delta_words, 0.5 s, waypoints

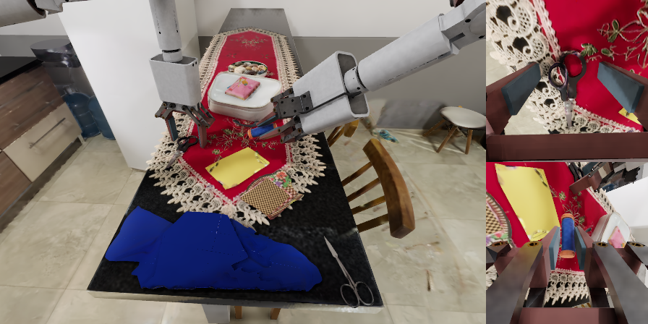R 46 259 376, -49 71 50, -21 -66 72, 18. L -128 338 441, 0 100 0, 95 0 -33, 69. Base. Head 0 43. Camera 345, 0 68 74, 100 0 0

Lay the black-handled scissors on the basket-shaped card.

R left 26 up 1 near 14 tipaway 28 ccw 40 tipright 30 close 14 L left 1 up 8 away 4 ccw 1 close 31 B500500500
